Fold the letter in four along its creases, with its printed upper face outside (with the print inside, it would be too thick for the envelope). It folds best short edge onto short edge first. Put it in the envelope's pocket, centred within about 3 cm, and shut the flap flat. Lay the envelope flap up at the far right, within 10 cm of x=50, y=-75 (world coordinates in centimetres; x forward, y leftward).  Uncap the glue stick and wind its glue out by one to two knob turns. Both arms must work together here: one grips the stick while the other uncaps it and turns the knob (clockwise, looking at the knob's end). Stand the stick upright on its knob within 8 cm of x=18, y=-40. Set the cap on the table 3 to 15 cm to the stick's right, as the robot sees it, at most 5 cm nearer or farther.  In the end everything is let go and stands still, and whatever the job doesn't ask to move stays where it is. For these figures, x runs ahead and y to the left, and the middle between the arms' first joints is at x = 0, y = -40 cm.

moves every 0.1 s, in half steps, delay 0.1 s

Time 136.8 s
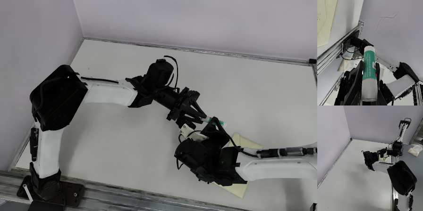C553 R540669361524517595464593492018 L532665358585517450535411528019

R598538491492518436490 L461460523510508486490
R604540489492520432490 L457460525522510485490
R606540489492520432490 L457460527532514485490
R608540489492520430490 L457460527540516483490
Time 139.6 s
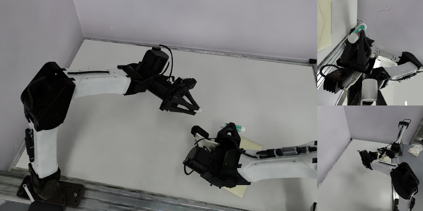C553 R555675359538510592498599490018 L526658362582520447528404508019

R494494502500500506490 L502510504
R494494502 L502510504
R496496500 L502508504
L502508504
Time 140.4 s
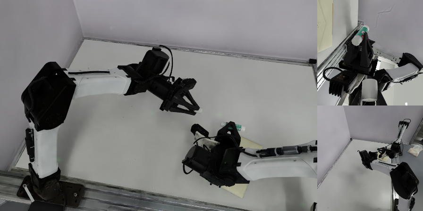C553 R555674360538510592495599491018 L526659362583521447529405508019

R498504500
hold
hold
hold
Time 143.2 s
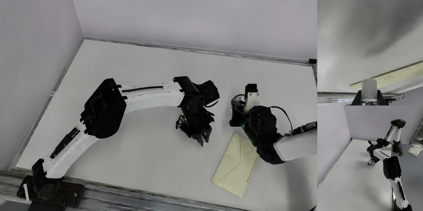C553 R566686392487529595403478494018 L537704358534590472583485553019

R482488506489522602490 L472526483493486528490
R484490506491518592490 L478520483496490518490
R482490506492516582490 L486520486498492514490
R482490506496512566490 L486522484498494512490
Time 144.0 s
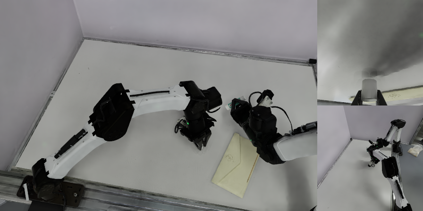C553 R566685392487529595436425515018 L535711358526592472581494558019

R484492506504496510490 L488520484498496510490
R484492506504496508490 L488518484498496510490
R486492506504496506490 L488514486498496510490
R488494504 L488514486496496510490
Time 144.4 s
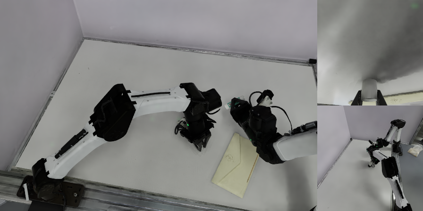C553 R565685392486528595439422514018 L535713358526592472581494558019

R492496500 L488512486496496510490
R494498500 L488512486496496510490
L488512486496496510490
L488512486496496510490
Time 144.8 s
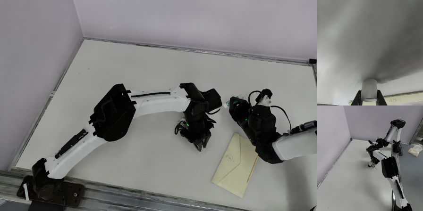C553 R564684393484527595440421512018 L535713358526592472581494558019

L488512486496496510490
L490512486498496508490
L492510488498498508490
L492510488498500506490
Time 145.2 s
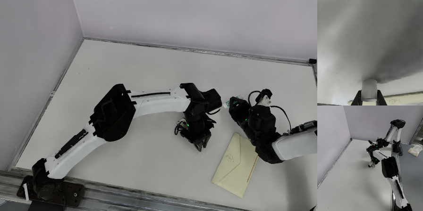C553 R564684393484527595440421512018 L535713358526592472580495560019

L492510490
L492510490
R500502498492496512490 L492510490500502506526
R500502498485492524490 L492510490500502506526
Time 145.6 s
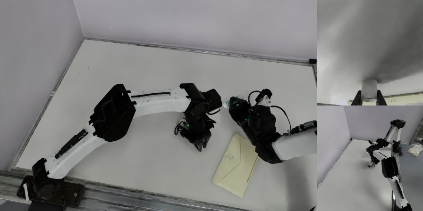C553 R564684393484527595440421512018 L535713358526592472580496560020

R500504498477490533490 L492510490500502506524
R502498498475488541490 L494500496
R506492500473490545490 L496492506
R502492496473488545490 L496492506
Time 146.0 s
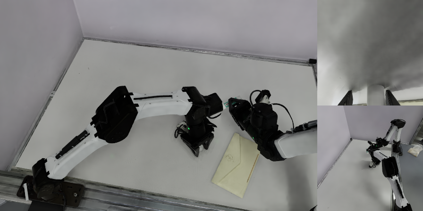C553 R563685393474532591453414517018 L535715356523593471581498559043

R498496494471486545490 L496466508
R498498492471484545490 L496438510
R498496492469484547490 L496416518512496488500
R498494492471484547490 L505396530525492475500
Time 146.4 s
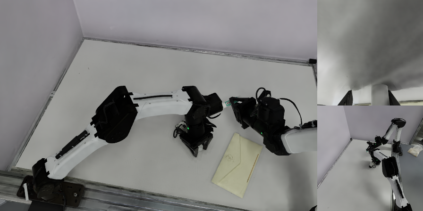C553 R563686393464537586467409526018 L533714355521593470581501559043

R496490492471484547490 L513392540535490461500
R494488490471484547490 L537372555543486447500
R494490490471484547490 L560370566548484437500
R494494490471484547490 L566380568548484437500
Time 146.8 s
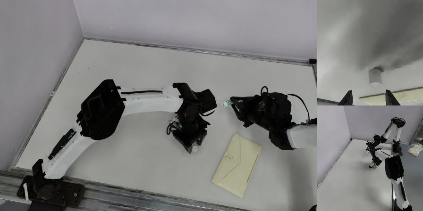C553 R562685393449538577488408537018 L528705358529594484578487562043

R496498488469484547490 L568392568546482437500
R496504490467484547490 L568396566546482437500
R498504490475488535490 L570394566544480435500
R496500492483490524490 L574384564544478433500
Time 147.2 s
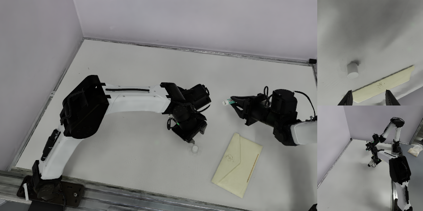C553 R562685393439536571502412547018 L531700363543590499570467563043

R498496492492494514490 L578378564544478429500
R500494496496496508490 L578376562544478429500
R504494500 L576378562542478427500
R506496500 L574376560540476427500
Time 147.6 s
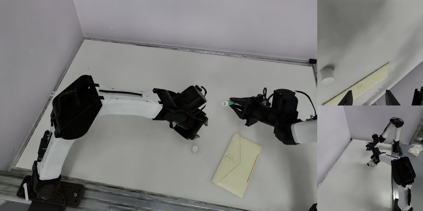C553 R561685392434535567507415552018 L536697369558580517557446562043

R508496500 L565380550534482437500
R506498500 L561376546532482437500
L557376542530484439500
L551382537528484441500
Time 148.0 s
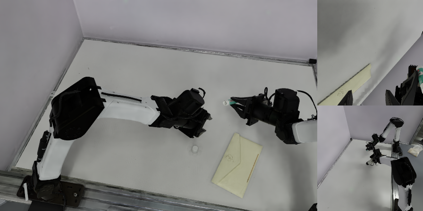C553 R562684392434535567508415552018 L540694374568567530541431559043

L543390531523488449500
L543392531523488451500
L539400529521490451500
L535410529521488453500
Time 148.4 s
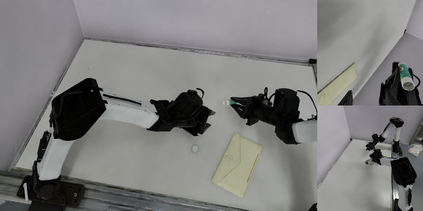C553 R562684392434535566508415552018 L544690377574555539528422556043

L533418525519490457500
L531426523517490460500
L528434517515494466500
L522444513513496472500
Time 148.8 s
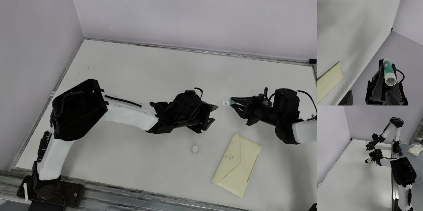C553 R562685392434535566508415552018 L546685380578544545516417553043

L518448510511498476500
L518450510509498478500
L518452508509498480500
L516456506508498482500
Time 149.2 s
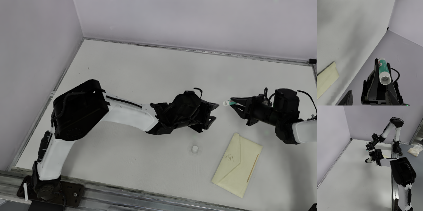C553 R562685392434535566508415553018 L547683381579540546513415552043

L514462506506500484500
L512470504504500488500
L508480502502500492500
L504488502
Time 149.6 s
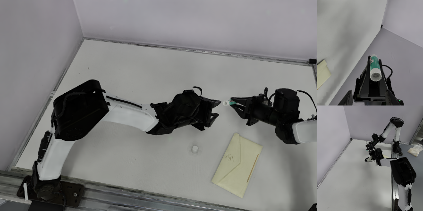C553 R562684392434535566508415552018 L548680381581534548508413549043

L504492502
L502496500
hold
hold
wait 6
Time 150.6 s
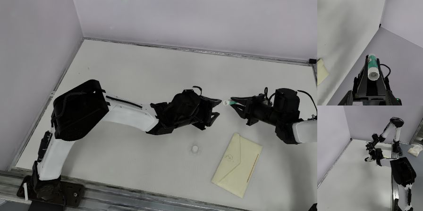C553 R562684392434535566508415552018 L549679381581534548507413549043

hold
hold
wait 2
L512502510500506500500
L522502519500510500500
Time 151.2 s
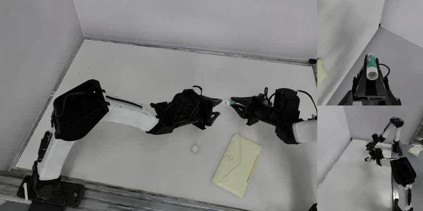C553 R562684392434535566508415552018 L549678381581533548507413549043

L524502519500512500500
L522510517500510502500
L514516518500506504500
L513514520
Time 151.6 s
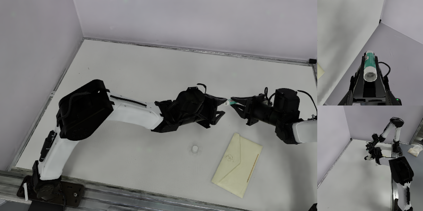C553 R562684392434535566508415552018 L554678382583532545507414550043

L511514520
L506510518
L504510518
L503510520
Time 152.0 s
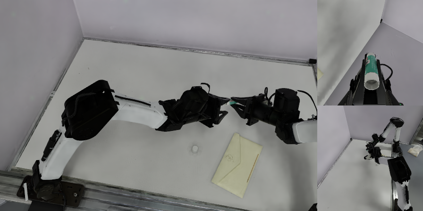C553 R562684392434535566508415552018 L556679383584533544508414550043

L507512522
L503510520
L500508516
L494506514
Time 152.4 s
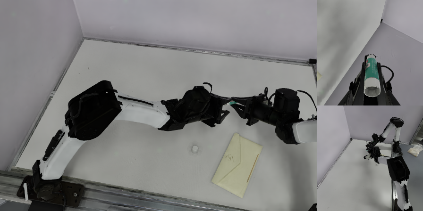C553 R562684392434535566508415552018 L558680384584533544508414550043

L494502514
L494502514
L496502514504502502495
L496502512504502502495
L498502508502502500492
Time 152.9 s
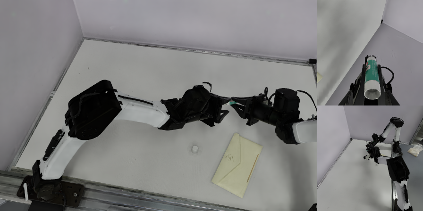C553 R562684392434535566508415552018 L557681385583534544508414550039

L500502502502502500492
L500502498500502500492
L502500498500500500492
L500498498500500498492
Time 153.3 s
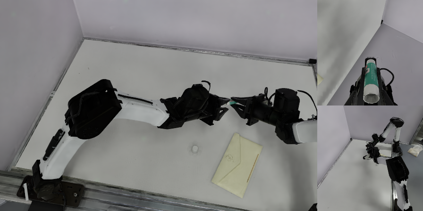C553 R562684392434535566508415552018 L557681386584534543509414549029

L500498500500500498492
L500498500500500500492
L500498498500500500492
L500500498500500500492
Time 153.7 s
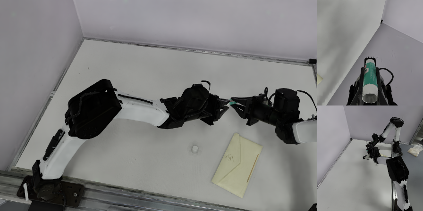C553 R562684392434535566508415552018 L557681386584533543509413549019

L500502498500500500492
L500500498500500500495
L500502498500500500495
L500502498539514519506
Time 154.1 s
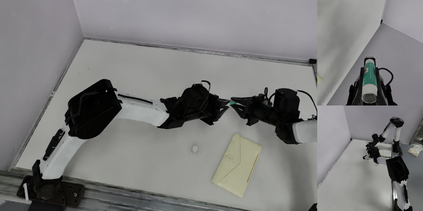C553 R562684392434535566508415553018 L557681386584533543509413549018

L500500498577528540500
L500500498610542557500
L500500500630548566500
L498500502640552572500
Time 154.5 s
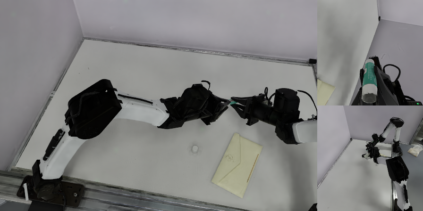C553 R562684392434535567508415552018 L557681386584534543528406519018

L500498500644554574500
L500496502646556574500
L500496500648556574500
L502494502648556574500
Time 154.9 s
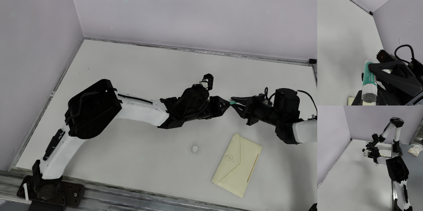C553 R562684392434535567508415553018 L557681386583535542554430452018

L502492500648556574500
L502490502650556574500
L502490500648556574500
L504490498648558574500
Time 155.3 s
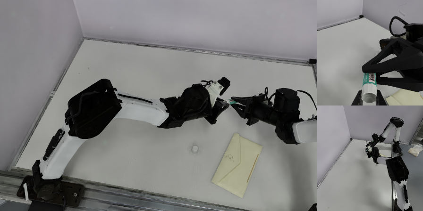C553 R562684392434535567509415552018 L557682386583536543547497412018

L504490496648558574500
L506490494648558574500
L506490494648560574500
L506490492646560572500
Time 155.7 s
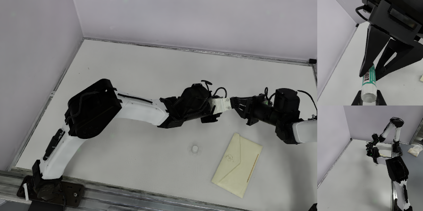C553 R562684392434535566508415553018 L557682387582537545506572431018

L508490490646560574500
L508492490646560574500
L508494488646560574500
L506496488607546555500
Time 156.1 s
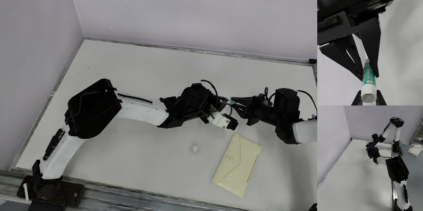C553 R562684392434535566508415553018 L557681387581535546463593493018

L506498486567530534500
L506500488534518517500
L504500488516510508500
L504502488506506504500
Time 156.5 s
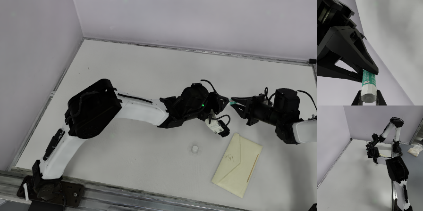C553 R562684392434535566508415553018 L557681387582535546451584523018

L504502488
L504502488
L504502488
L504502488
